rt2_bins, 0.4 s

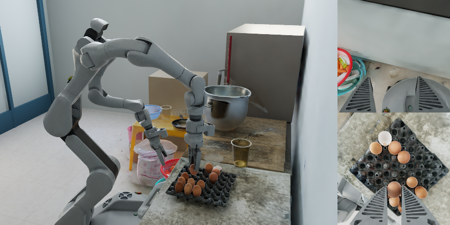R 518 -334 133, 0 0 -100, 46 -89 0, 35. L 332 204 -129, 41 -4 -91, -1 -100 4, 119. Base. Camera 498 -1716 904, -7 94 -34, 100 7 0

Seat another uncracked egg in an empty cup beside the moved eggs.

0 129 127 119 128 127 127 188 128 128 128 128 128 128 2 128 128 128
